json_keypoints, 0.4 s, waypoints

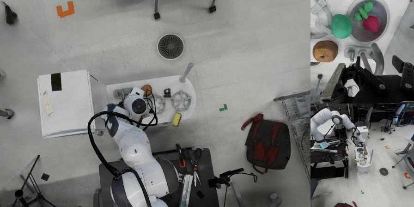R 658 157 147, 20 28 -94, -29 93 22, 74. Camera 496 -5 1439, 10 0 -99, -10 -99 -1
{"arm": {"points": [634.3, 123.9, 259.8, 671.6, 113.2, 136.8, 644.3, 201.2, 157.1]}}

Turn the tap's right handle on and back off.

{"arm": {"points": [632.4, 48.8, 262.9, 659.8, 59.7, 139.3, 648.9, 135.9, 171.9]}}
